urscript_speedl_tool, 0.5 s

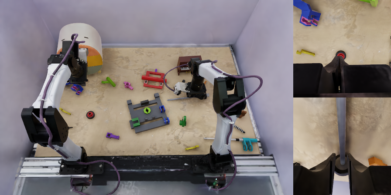R 300 942 535, 5 100 -8, -9 8 99, 22. L -298 783 517, -1 91 41, 100 1 1, 0. Camera 966, 0 87 49, 100 0 0

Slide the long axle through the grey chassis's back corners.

speedl(in_tool([-0.008, -0.007, -0.096, 0.00, 0.01, 0.20]), a=5) # right
rq_move(193) # right
speedl(in_tool([0.000, 0.000, 0.000, 0.00, 0.00, 0.00]), a=5) # left
rq_move(255) # left
